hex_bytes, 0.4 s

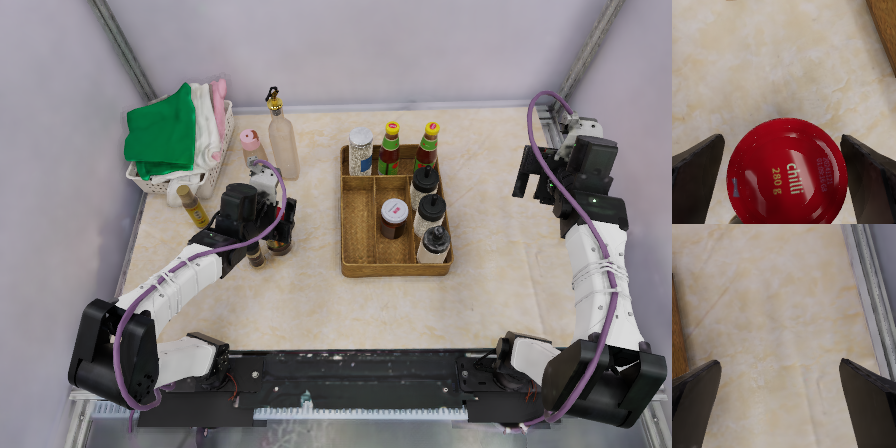R 394 726 500, 17 59 79, 98 0 -21, 87. L -176 841 503, 27 59 77, 94 0 -33, 88. Camera 952, -3 87 50, 100 4 0

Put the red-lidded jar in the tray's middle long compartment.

8008008008008008000058027F67FC8037F87F7797
